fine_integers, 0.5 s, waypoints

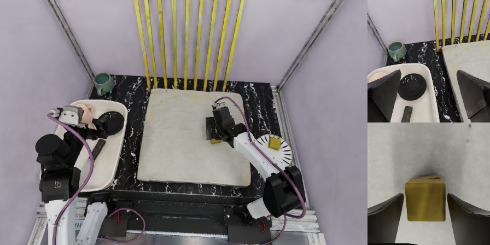R 348 -159 125, 58 9 -81, 16 -99 0, 65. L 259 307 390, 99 -12 -2, -12 -99 -6, 87. Camera -88 -7 985, 49 1 -87, 5 -100 2
34800,-15878,12527,-29396,-2322,-9450,6535,25908,30657,38998,22076,-1941,21646,8720

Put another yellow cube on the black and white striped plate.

34801,-15770,12384,-29354,-2527,-9364,5522,25905,30656,39027,22068,-1944,21657,8720
